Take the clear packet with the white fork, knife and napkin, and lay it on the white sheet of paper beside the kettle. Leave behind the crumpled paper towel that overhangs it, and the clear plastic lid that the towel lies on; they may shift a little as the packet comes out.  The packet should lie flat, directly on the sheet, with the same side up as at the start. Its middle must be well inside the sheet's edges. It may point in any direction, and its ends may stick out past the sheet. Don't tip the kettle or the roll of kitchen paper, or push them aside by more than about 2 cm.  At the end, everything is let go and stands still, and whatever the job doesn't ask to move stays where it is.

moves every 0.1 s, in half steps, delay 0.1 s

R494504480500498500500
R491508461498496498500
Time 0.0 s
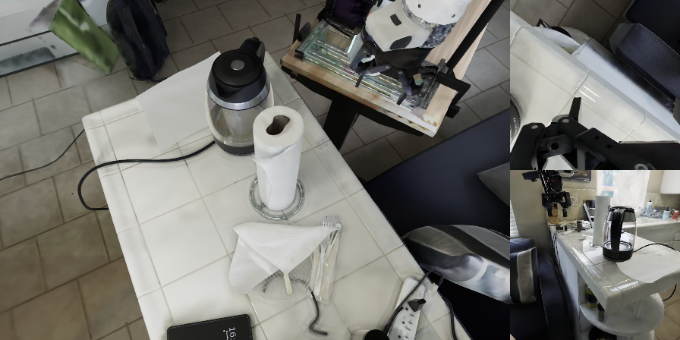C562 R561637368497600506589505455088e604554476

R482516423496492498494
R473524392496488498494
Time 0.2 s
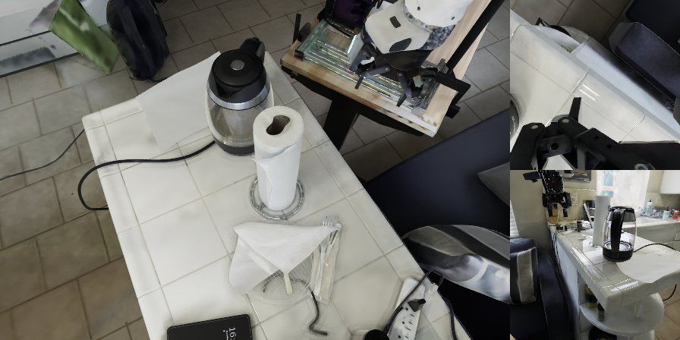C562 R560638363498600504590504456084e602554473

R465532360494486496489
R457538339494484496494
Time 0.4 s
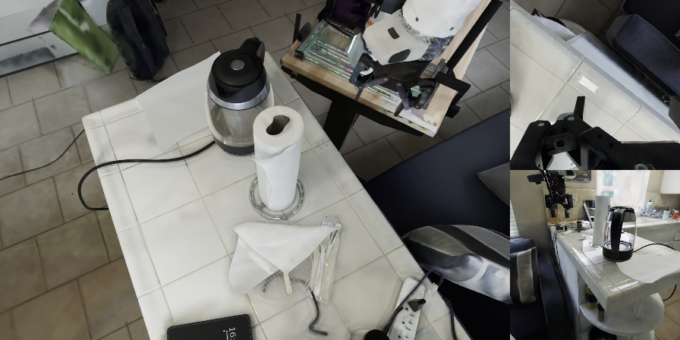C562 R559639357498600503591503458080e599554468

R452542325496484496487
R451542319496484498492
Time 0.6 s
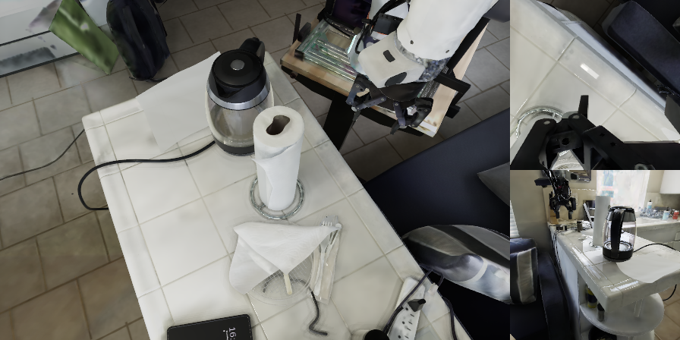C562 R556642346499600501592501461074e594556459

R449542315496488500488
R447540316496490500495
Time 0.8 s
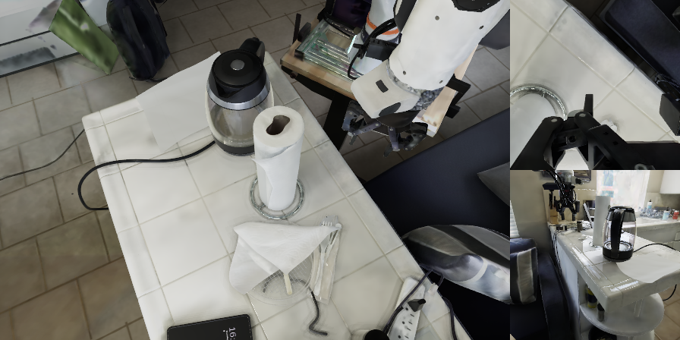C562 R553646334500600499593500463066e589560448

R445538316496492502494
R441538320498492502500
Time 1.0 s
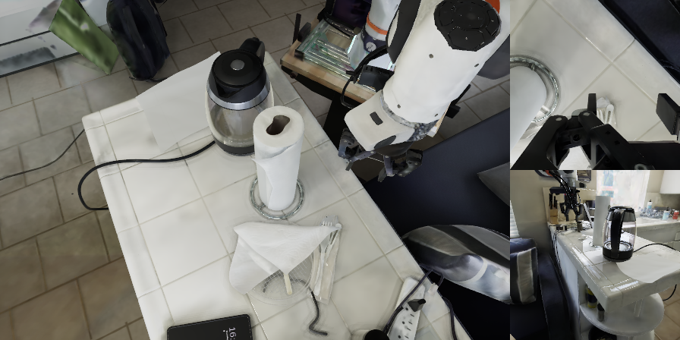C562 R550649321499600497594500465061e584566438

R445534338500494500500
R448532354500494500500
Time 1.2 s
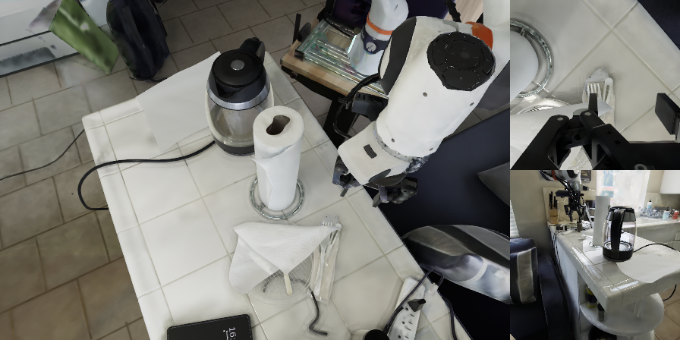C562 R546652309499600496594500467060e580573428

R454524381
R460518405
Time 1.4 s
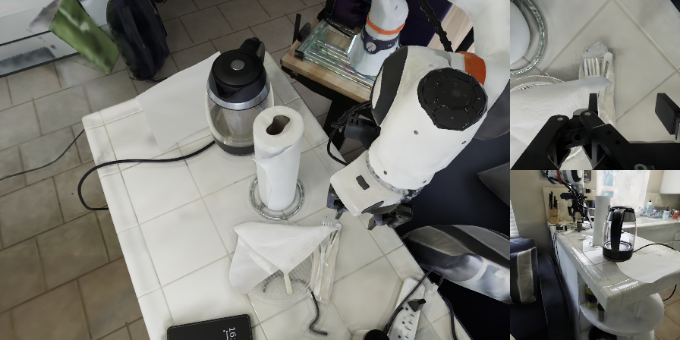C562 R543654300500600496595499467060e577582419

R473508440
R481502463
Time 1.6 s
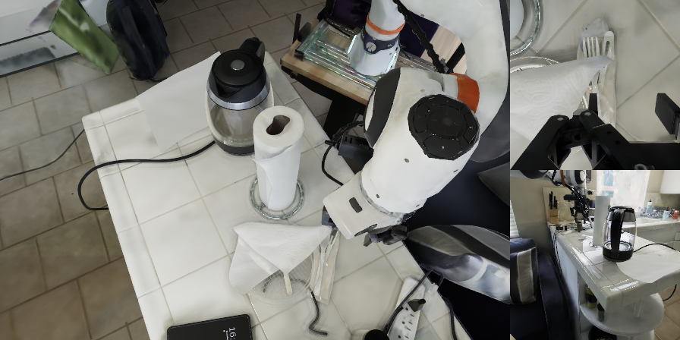C562 R542656295500600496595498467060e575589414

R487496483
R490494495
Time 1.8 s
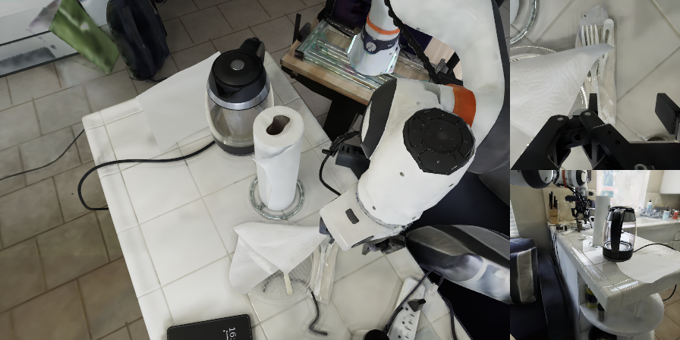C562 R541656293501600495595498467060e575593412

R490494501
R492496503504496504500
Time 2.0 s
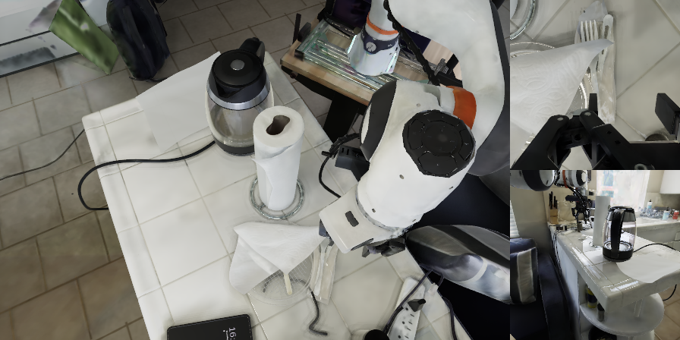C562 R541655292500600495595498468060e575594411

R494498502
R496500500
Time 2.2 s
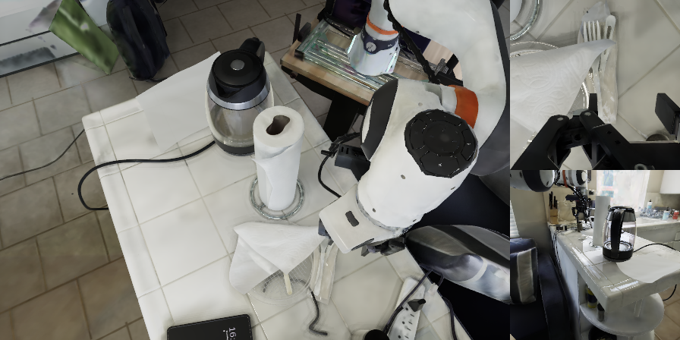C562 R540655293500600496595499469060e575594410

hold
hold
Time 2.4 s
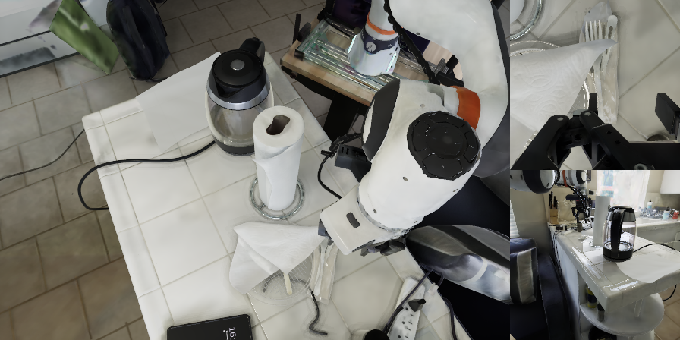C562 R540655292499600497595500469060e575595410

hold
hold
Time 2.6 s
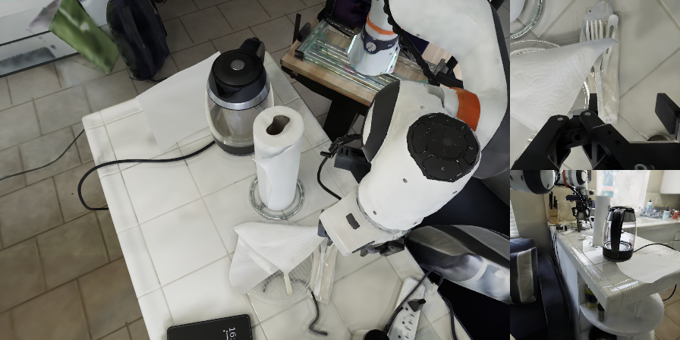C562 R540655292499600497595500469060e575596410

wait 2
R503514490496498500500
R504528476494496502500
R506554453490490503500
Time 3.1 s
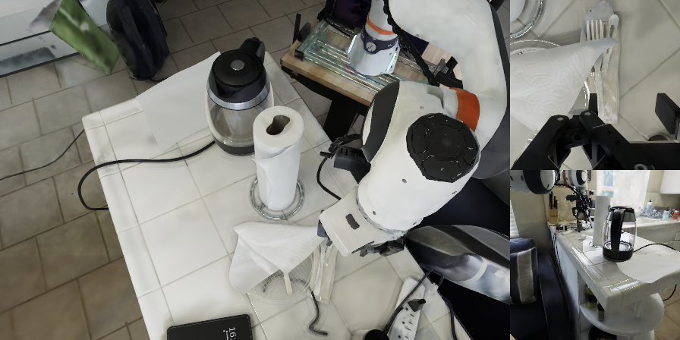C562 R540656292499600497595500470060e575596409

R509574435486486503500
R505594433486488503500
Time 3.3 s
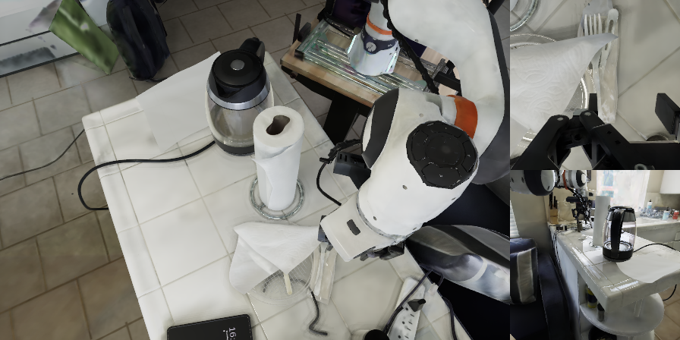C562 R541660289498600495596500473060e575598408

R499604438486490503500
R492594454488494503500
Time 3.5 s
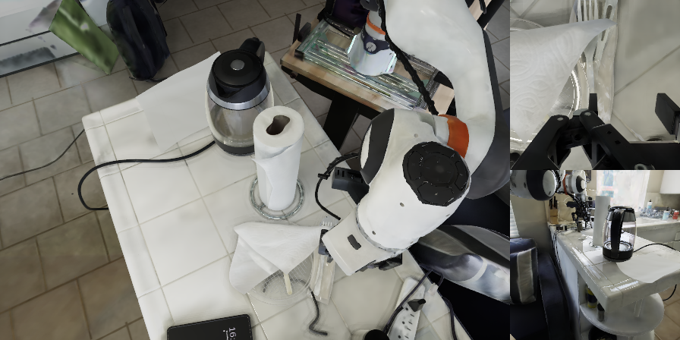C562 R541668285498600493597500476060e575602406

R489578469492496501500
R489556483494498500500
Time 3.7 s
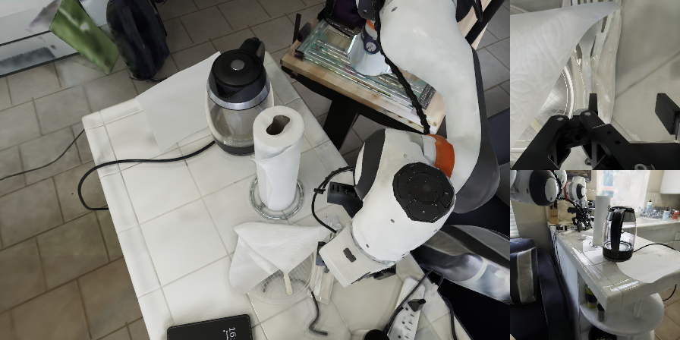C562 R541676282497600491597500477060e575605405

R489540491494498500500
R492526495494500500500
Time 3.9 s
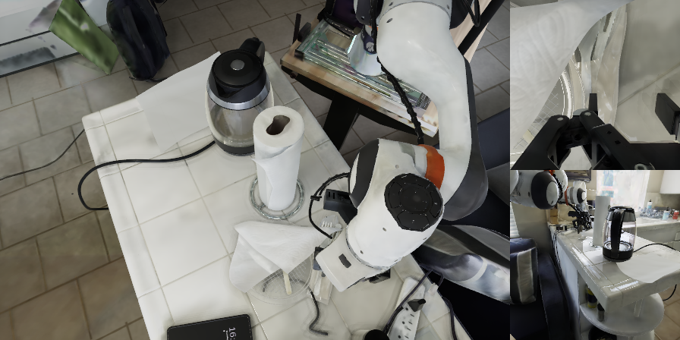C562 R541679282497600491597501478060e574607404

R496522498
R514518501
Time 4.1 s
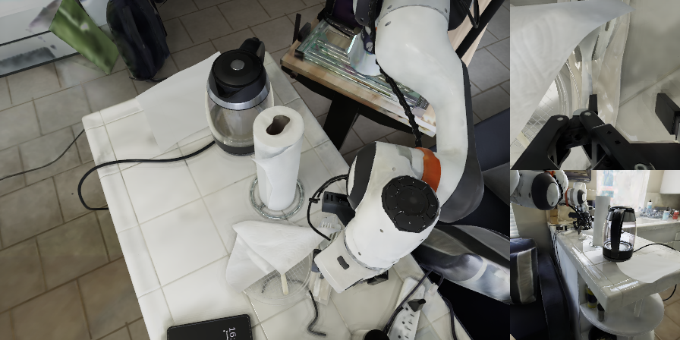C562 R540680281497599490597501478060e574607404

R532518501
R550518502
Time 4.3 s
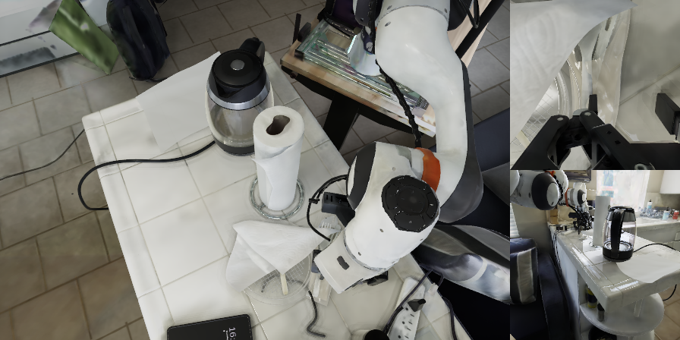C562 R540680281497599489598501478060e575607404

R566518503
R569518505
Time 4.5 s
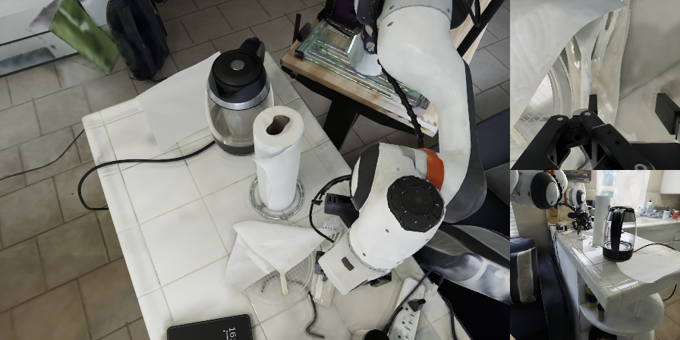C562 R543680280496599489598501479060e576606404

R565516505
R535498511
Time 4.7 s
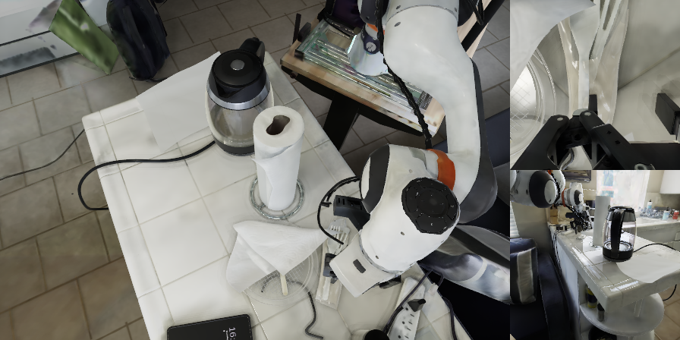C562 R548680279496599489598501480060e577605404

R509480515500506498500
R484478531506506496500
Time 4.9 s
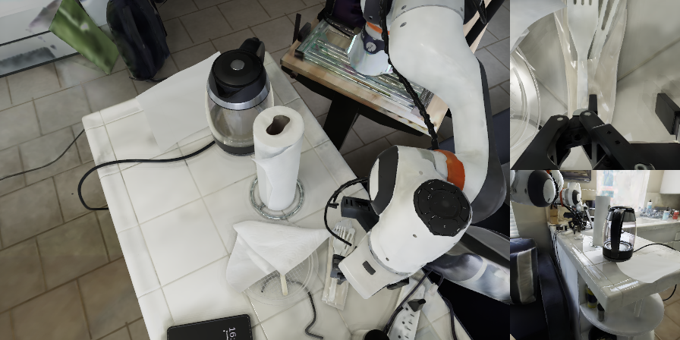C562 R549679279496599489598501480060e578605404

R469476545514506495500
R462486557519506492500
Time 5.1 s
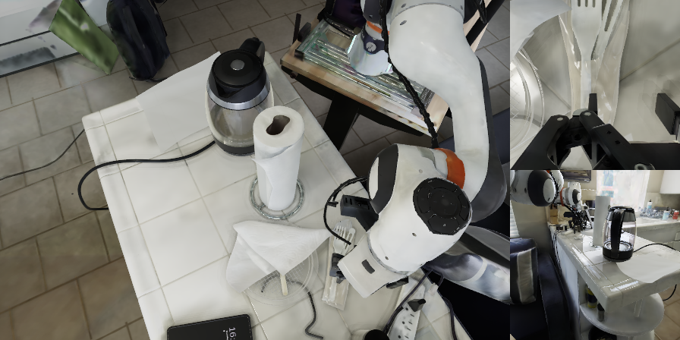C562 R547679281497600491598501479060e577604404

R460496557519504492500
R473512540513502493500
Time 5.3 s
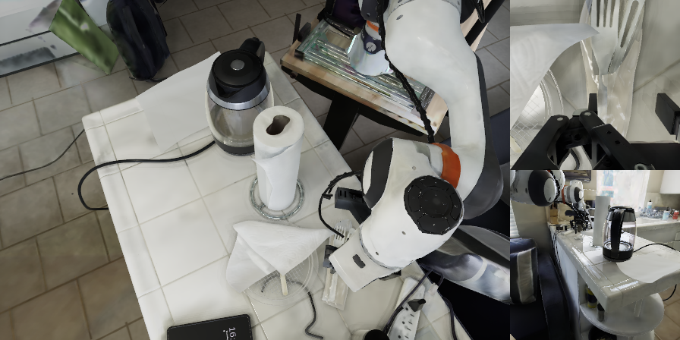C562 R544677286497600498597502478060e576604405

R488528525506500494500
R499530510502500494490
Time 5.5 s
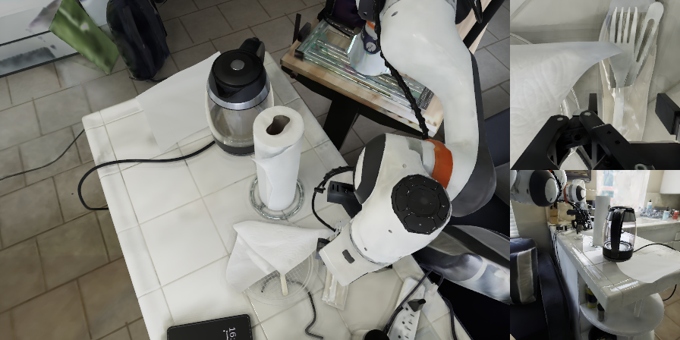C562 R541678289498600500597502478060e575605405

R506526506500500496490
R508516501498500496460
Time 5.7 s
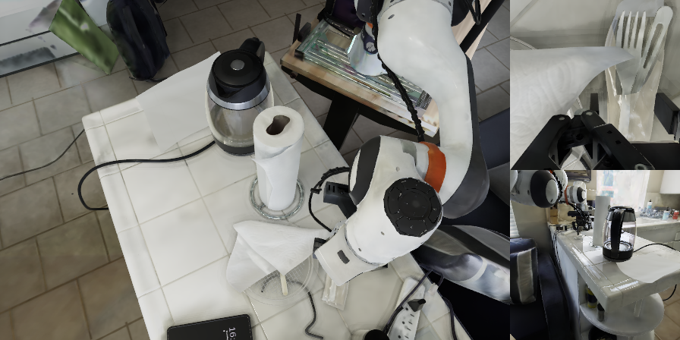C562 R541680290498600501598502478049e575606405

R506508500498500496460
R506504498498500496460
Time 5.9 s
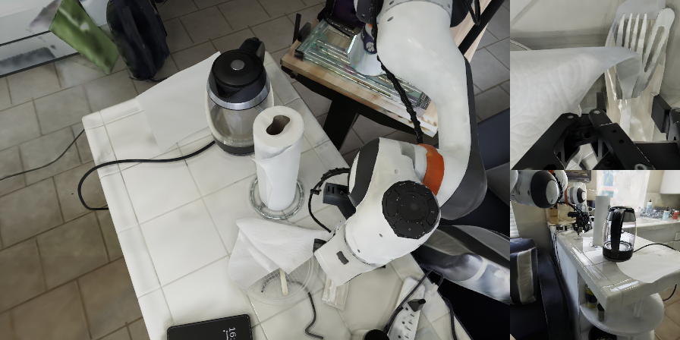C562 R541681290499600502598502478036e574606405

R506504498496502496463
R506504498496502496473
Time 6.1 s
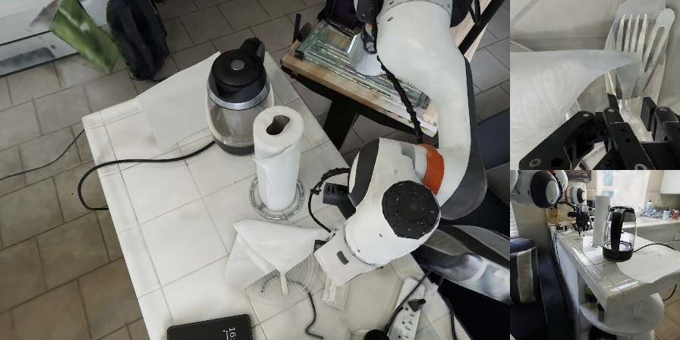C562 R542681290499600502598502478016e574606405

R506504498498502496484
R506504502498502496485
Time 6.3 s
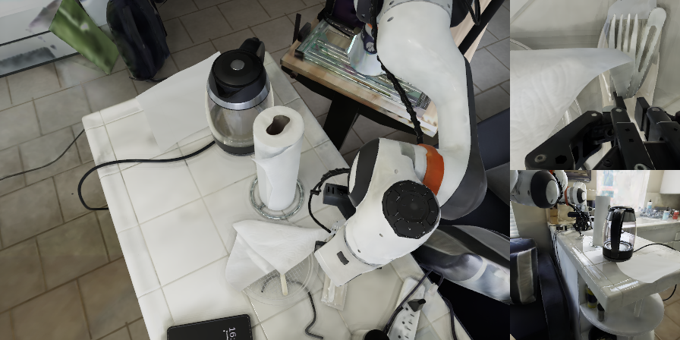C562 R541681289498600501598502478015e574606405

R506504502498502496485
R506504502
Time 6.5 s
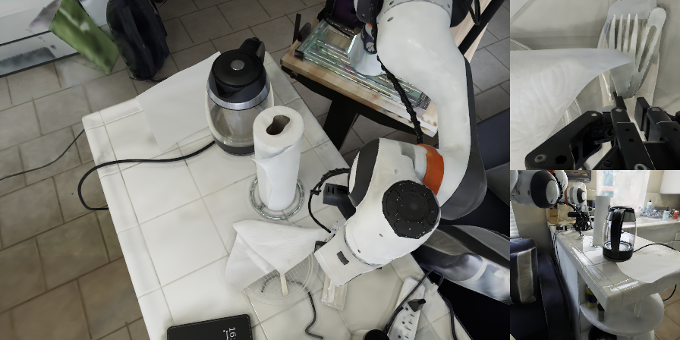C562 R541681289499600501598502478015e574606405

R506504502
R506504502
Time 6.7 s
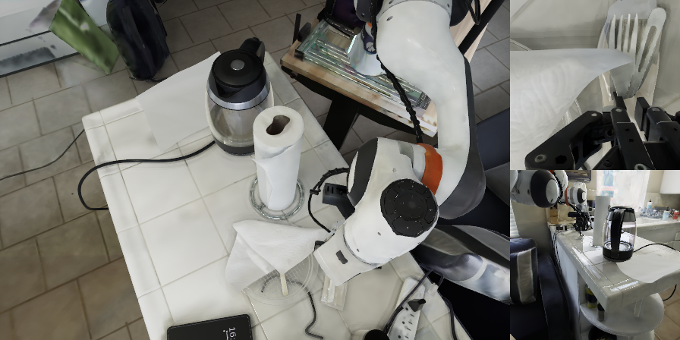C562 R541681289499600500597501478015e574605405

R506504502
R506504502
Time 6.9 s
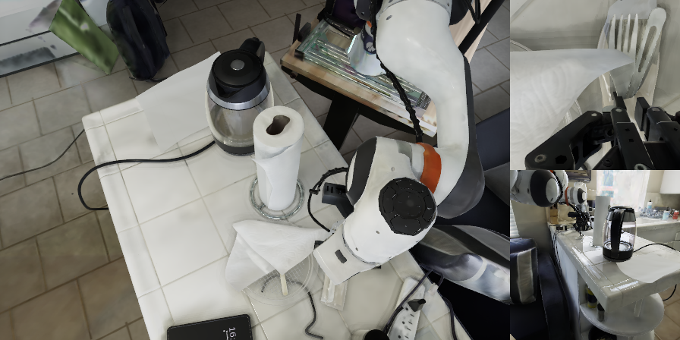C562 R541681289499600500597501478015e574605405

R506504502
R506504502
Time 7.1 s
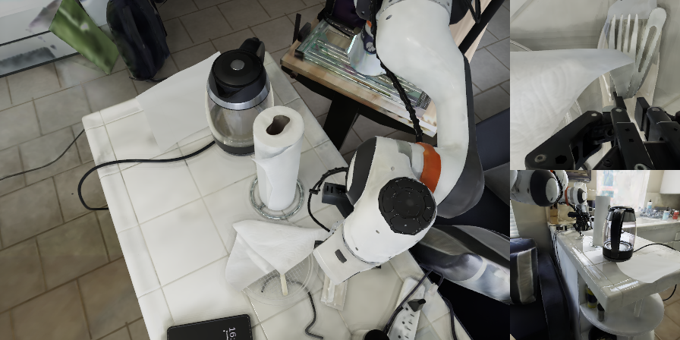C562 R541681289499600500597501478015e574604405

R506504502
R506504502
R506504502
R506504502
R506504502
R530490504
R555476506
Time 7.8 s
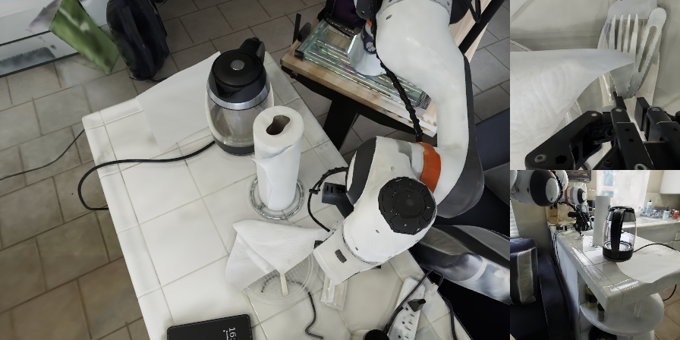C562 R542681289500600500597500478015e574604406

R562432525
R558386544
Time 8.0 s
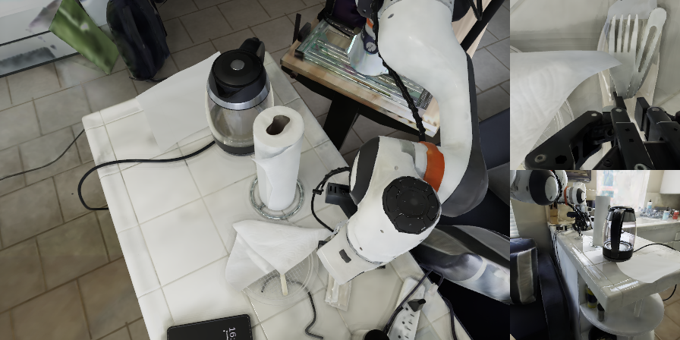C562 R546680289501600500598499478015e575601406

R536340567
R517312587
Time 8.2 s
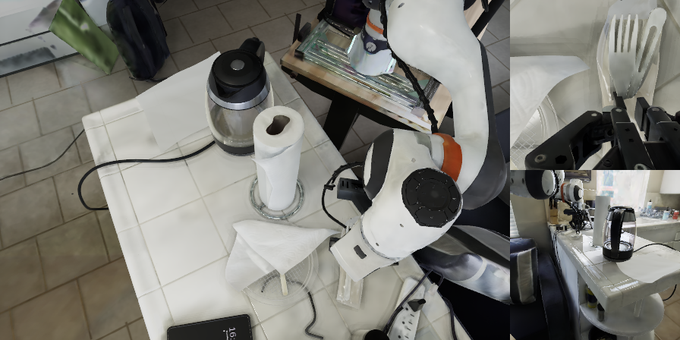C562 R550671291501600498598499479015e577595410

R505306606504506502490
R499308614506506500490
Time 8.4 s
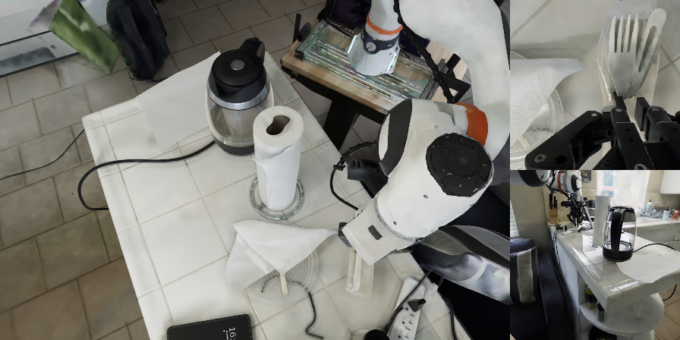C562 R550657296500600498598499478015e578586415

R495318617506508500490
R493324615506508500490
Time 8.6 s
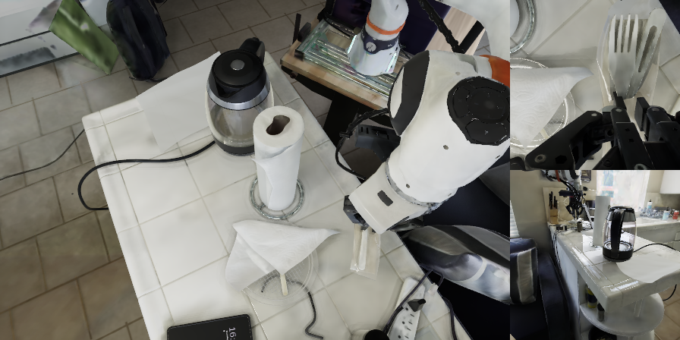C562 R549643303500600498597499476015e579579421

R487330617504510500490
R483334618504512498490
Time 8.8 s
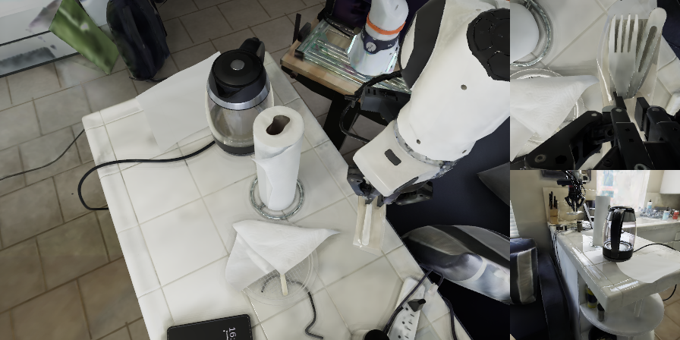C562 R548630311500600499596499473015e581573427

R472342625504518498490
R462348631502522498490
